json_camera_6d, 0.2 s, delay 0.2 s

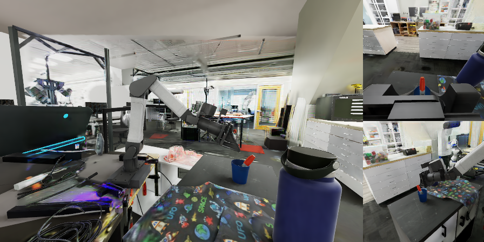R 240 118 536, 89 37 -27, -33 11 -94, 44. Camera 319, 1 -99 -11
{"arm": {"position": [0.240, 0.118, 0.536], "rotation": [0.321, -0.922, -0.219, -0.331, 0.107, -0.938], "gripper": 0.044}}

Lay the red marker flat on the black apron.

{"arm": {"position": [0.236, 0.136, 0.538], "rotation": [0.360, -0.907, -0.220, -0.339, 0.092, -0.936], "gripper": 0.044}}
